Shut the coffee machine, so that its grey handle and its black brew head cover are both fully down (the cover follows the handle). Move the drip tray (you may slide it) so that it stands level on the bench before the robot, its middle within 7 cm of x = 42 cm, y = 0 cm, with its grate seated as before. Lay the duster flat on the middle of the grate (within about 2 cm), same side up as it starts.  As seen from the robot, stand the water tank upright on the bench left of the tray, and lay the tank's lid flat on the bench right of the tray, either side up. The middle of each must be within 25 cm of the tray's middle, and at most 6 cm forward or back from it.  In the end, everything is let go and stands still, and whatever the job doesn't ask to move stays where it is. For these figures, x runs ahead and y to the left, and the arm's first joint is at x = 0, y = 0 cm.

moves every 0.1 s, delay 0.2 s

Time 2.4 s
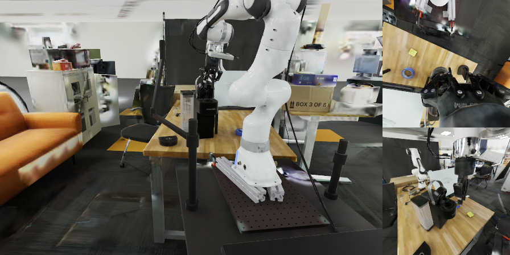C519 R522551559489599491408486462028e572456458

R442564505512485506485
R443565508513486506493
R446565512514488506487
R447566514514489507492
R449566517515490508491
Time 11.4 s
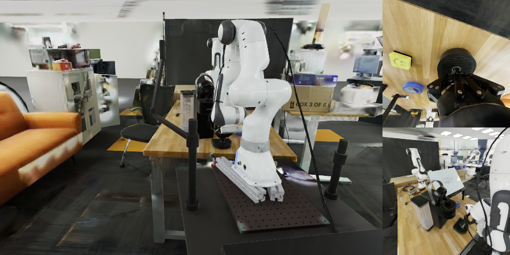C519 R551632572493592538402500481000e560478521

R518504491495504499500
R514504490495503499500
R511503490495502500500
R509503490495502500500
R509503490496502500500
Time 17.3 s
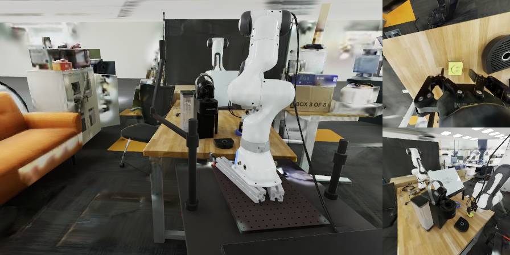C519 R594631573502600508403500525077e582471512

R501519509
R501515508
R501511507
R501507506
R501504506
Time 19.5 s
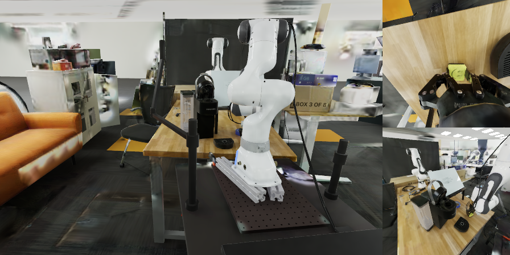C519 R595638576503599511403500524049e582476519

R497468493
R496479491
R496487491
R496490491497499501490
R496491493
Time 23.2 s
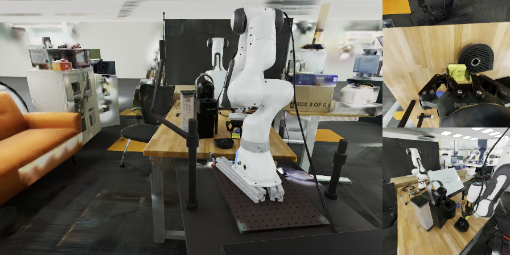C519 R566626573500599511400499509049e570468508

R474506488501498499490
R488510492499500499490
R497513495498501499490
R503513497
R503511500498501499490
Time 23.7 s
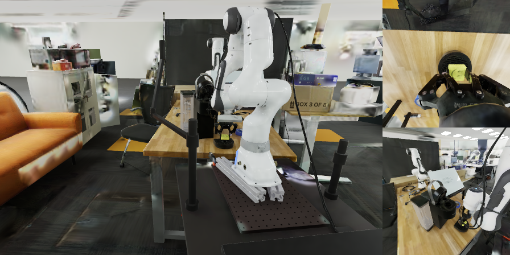C519 R554628569500599513400499504049e563468508

R502507501
R502504502
R502502501499501500528
R502501500500501500528
R502500499500501500528
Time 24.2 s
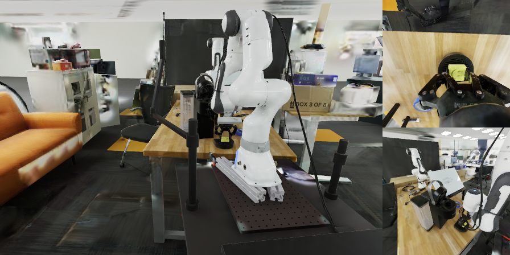C519 R555631569501599511400500504049e562469511

R502500499500501500521
R502500499500501500511
hold
hold
hold
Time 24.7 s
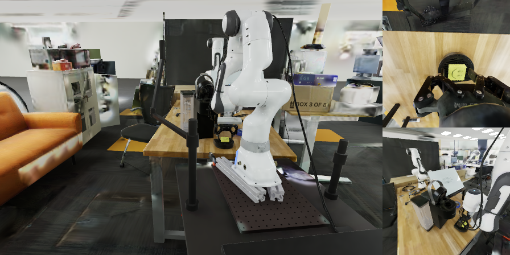C519 R555631569501599511400500505077e563470511

hold
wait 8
R500487499
R500474499500499500500
R503462497500494500488
R507454494499488500488
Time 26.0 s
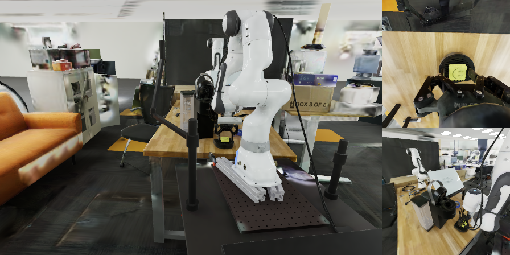C519 R555630570501599511400500505077e564468508

R512440491499483500476
R516430489499481499486
R511414489500485499478
R504402489501489500488
R498393489501492501482
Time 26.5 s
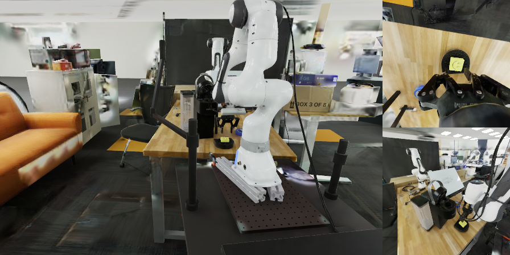C519 R558613570500599510401501489051e568461491

R495390489501494501490
R493389490501495502483
R489391492501495502491
R487393493501495503484
R485395495501495503492
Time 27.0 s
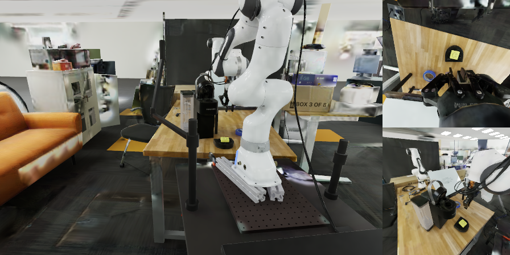C519 R559575570501599512401503484024e571457459

R482399501501494504486
R479402507501494504492
R471412521501494504488
R465421533501494504494
R457438546501494504493
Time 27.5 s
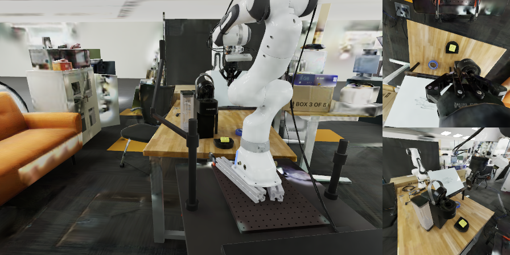C519 R556538571501598517402504482007e573459444

R452453557501494505500
R449471565501495505500
R448482569501496505500
R447490572502497505500
R447493574503497505500
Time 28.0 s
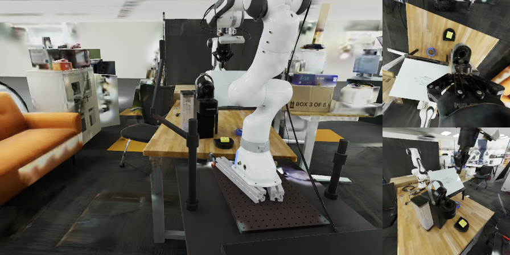C519 R543520589498597524403503477000e571457455

R448493574504497504500
R449493574504497504500
R456493564504498503500
R463493555504498502500
R474494538503499501500
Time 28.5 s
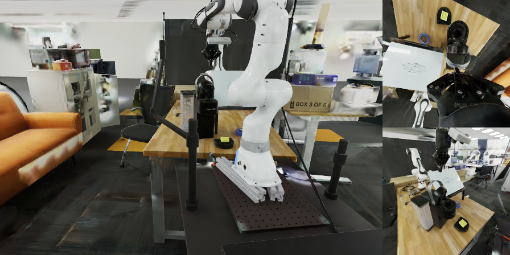C519 R527519613493595529403501475000e567457476

R482493523
R488493512
R491492506
R492493504
R492494503
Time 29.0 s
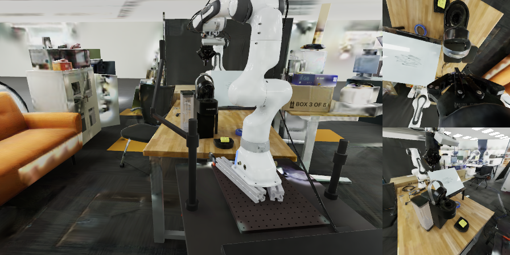C519 R523519621493595531403501475000e565458486

R493496502
R496499501
hold
hold
R502501499
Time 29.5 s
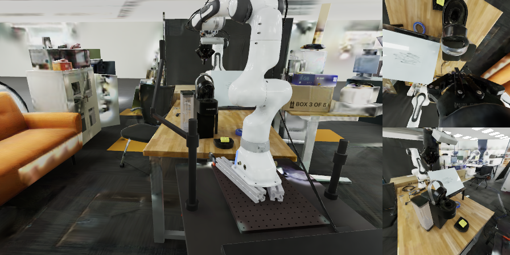C519 R520517622492594533404501474000e565459487

R502500498
R502499498
R501499498
hold
hold
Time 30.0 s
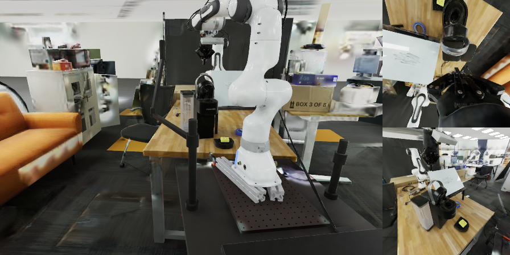C519 R521517622492594532403501474000e565459488

hold
R498511503498501500500
R496522506496502500500
R495535509495503500500
R494545512495503499500
R495549511496503499500
R496549510
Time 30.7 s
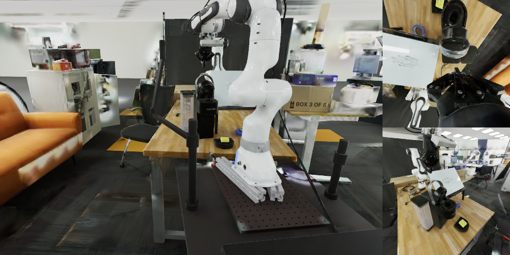C519 R520523622493596528403500475000e564460490

R497543508
R500538503
R503522492
R505508482
R507495473502501500500
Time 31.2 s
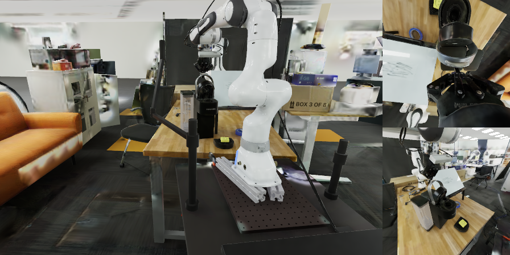C519 R519540624495597523403500477000e563462496

R508488466
R510487456500501500500
R512489449
R514494441497501500500
R515499436495501500500
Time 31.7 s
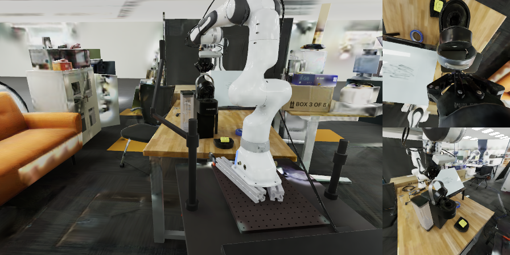C519 R520538619495597525403501477000e564460490

R515506431494501500500
R515512428493501500500
R515522428493501501500
R515529428493500501500
R514538432493500501500
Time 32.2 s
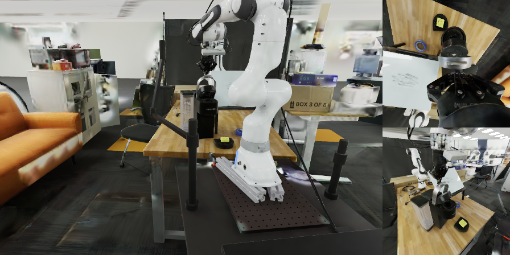C519 R525537602498598520403502477000e567457476

R513545437493500500500
R510548447494500501500
R507549457495500501500
R504542469498500502500
R502536478
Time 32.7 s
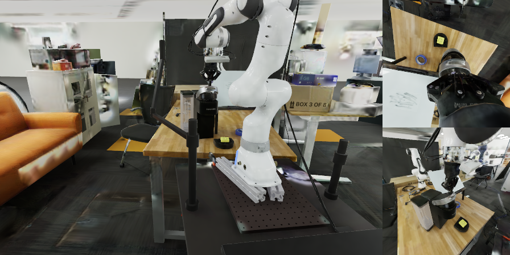C519 R530552581500600509403502478000e569456466

R500526486
R499520492502500503500
R498512495502500503500
R497507497502500503500
R497505498502500503500
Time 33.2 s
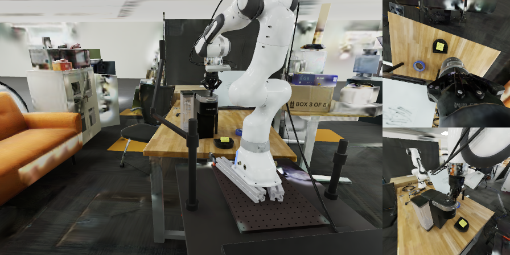C519 R531562576501600507403503477000e569456465

R497504499502500503500
R497504499502500503500
R497504499502500503500
R498504498
R499503497
R500503497
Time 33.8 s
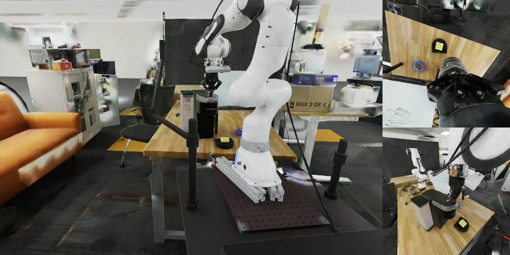C519 R531562576499600508403501478000e569456465

R501503497
R501503497
R501503498
R501503498
R501490499499500500514
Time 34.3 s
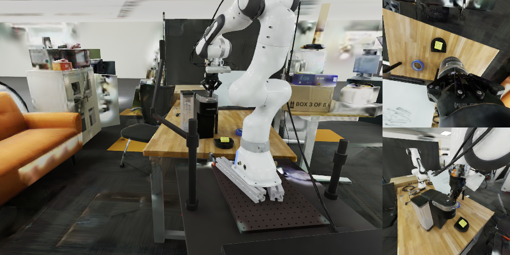C519 R530562576498600509403500477000e569456464

R500477499499501500505
R495468504500502500513
R489460510500504499505
R476464521502509499527
R464474531503513499519
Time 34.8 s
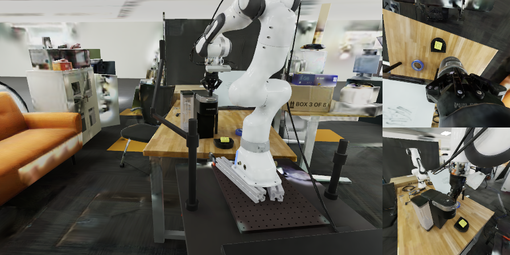C519 R530558576497599510403500477016e569456464

R451486541503517499540
R443496551503520498532
R441503560504520498540
R440506566505520498532
R445507566505517499530
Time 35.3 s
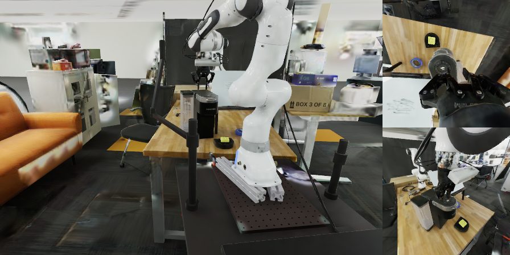C519 R513553586499599515400499495054e565457472

R448507564504516499521
R457505557503513499515
R464503551503511499505
R477499538502508498500
R487495526502506498500
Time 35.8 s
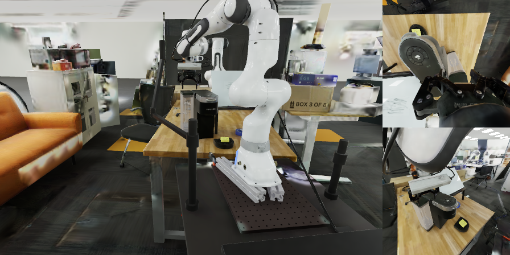C519 R496558602501598519401499511088e559461491

R495492517501504498500
R500490512501503497500
R502490509501503497500
R502491508501503497500
R501493507501503498500
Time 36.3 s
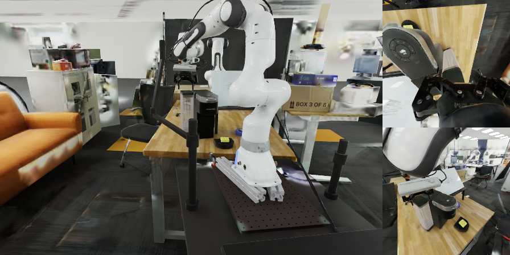C519 R492559607501598520401498513088e557463498

R499496505
R499499503
hold
hold
hold
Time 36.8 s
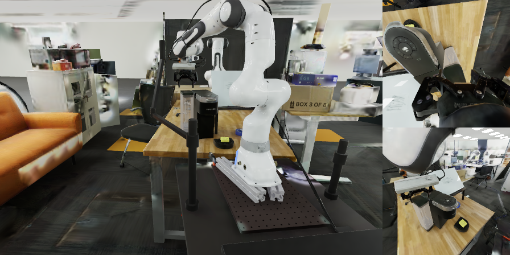C519 R493556609503598521401500516088e556464499

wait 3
R501508500
R502517501
R502526502
R503530503
R502527504
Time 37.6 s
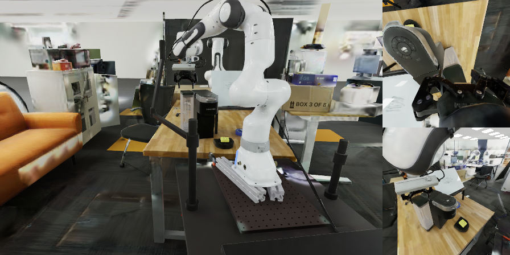C519 R493558609504598520401501516088e556464500

R505521506
R508515507
R507509506
R505505507
R502503508
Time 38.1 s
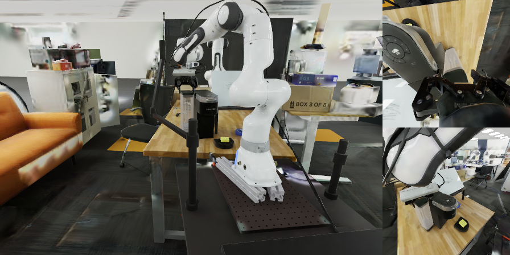C519 R494566610505598519401501516088e555466503

R501503510
R499503512
R498502514
R498502516
R498502514
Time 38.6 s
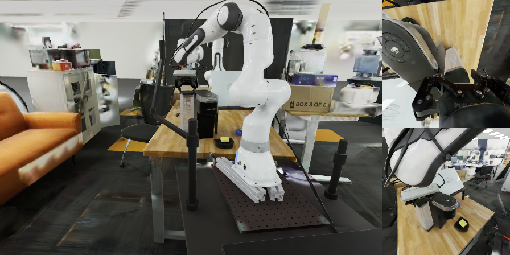C519 R494567611505598519401501516088e555467504

R499502511
R499502508
R500501506
R501501505
R501501505
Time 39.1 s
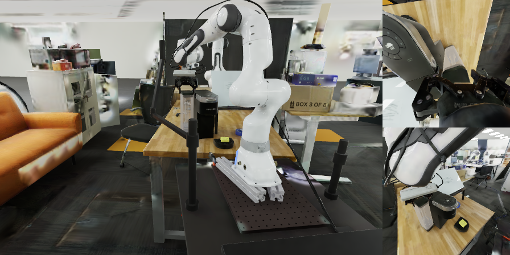C519 R494567614504598520401501517088e554468505

R501501504
R501502503
R501502501
R502502501
R502502500
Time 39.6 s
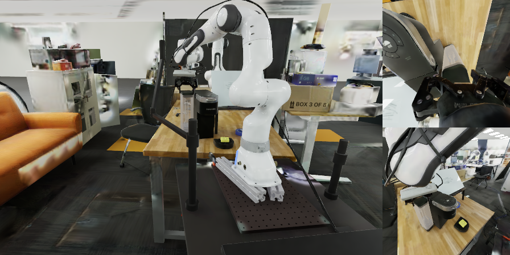C519 R493567615503598521401500516088e554468506

R502502500
R502502500499499499479
R502502500499499500479
R502502500499500500482
R501502499499500500487
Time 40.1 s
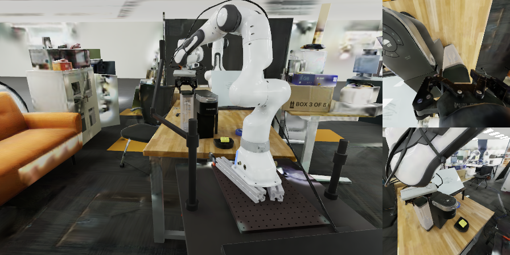C519 R494567615503598521401500515083e554468506

R501502499499500500487
R501502499499500500487
R500502499
R500502499
R501502499
R501502499
R500493499
R501485499
R501470499
R501455499
R499447497
R497444493
R496457490
